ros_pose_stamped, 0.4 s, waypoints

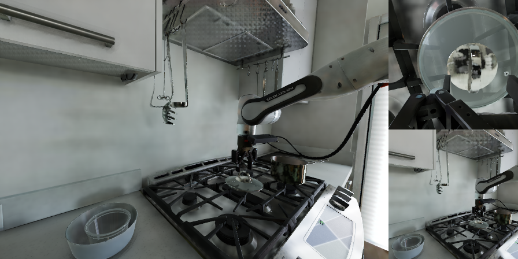R 633 187 122, 1 0 -100, -13 99 0, 71. Camera 50 666 373, 93 -35 -9, -35 -94 2
pose: {position: {x: 0.6329, y: 0.1868, z: 0.1220}, orientation: {x: -0.065, y: 0.998, z: -0.001, w: 0.004}}
gripper: {position: 0.0709}

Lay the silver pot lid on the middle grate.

pose: {position: {x: 0.5947, y: 0.1723, z: 0.2233}, orientation: {x: -0.060, y: 0.998, z: -0.002, w: 0.000}}
gripper: {position: 0.0884}
